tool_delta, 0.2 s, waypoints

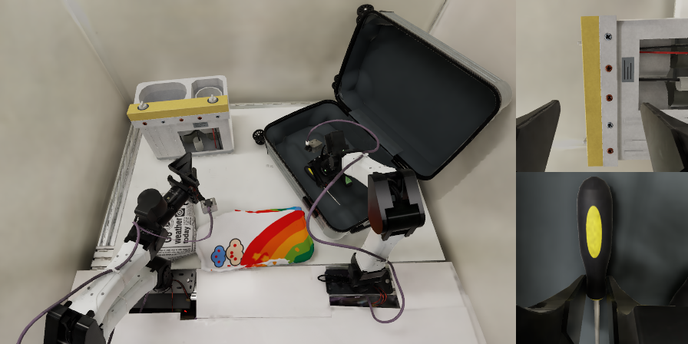R 210 913 523, -27 90 35, 82 2 58, 19. L -215 703 466, 54 1 84, -1 100 -1, 76. Camera 949, -2 85 53, 100 2 0

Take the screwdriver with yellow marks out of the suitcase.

R525499453499501499481 L500500500500500500499
